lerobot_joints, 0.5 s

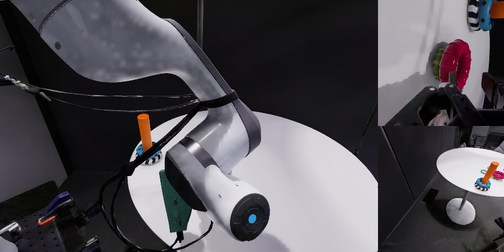R joints -35 29 -5 -121 65 108 -59, 498 -158 76, 37 78 -51, 22 46 86, 39. Camera 190 -492 494, 60 64 -48, 72 -69 -2
{"j1.pos": -35.4, "j2.pos": 29.2, "j3.pos": -4.5, "j4.pos": -120.9, "j5.pos": 64.6, "j6.pos": 108.2, "j7.pos": -59.4, "grip.pos": 44}

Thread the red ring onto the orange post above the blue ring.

{"j1.pos": -35.9, "j2.pos": 34.6, "j3.pos": -4.4, "j4.pos": -116.4, "j5.pos": 64.0, "j6.pos": 107.3, "j7.pos": -61.0, "grip.pos": 43}
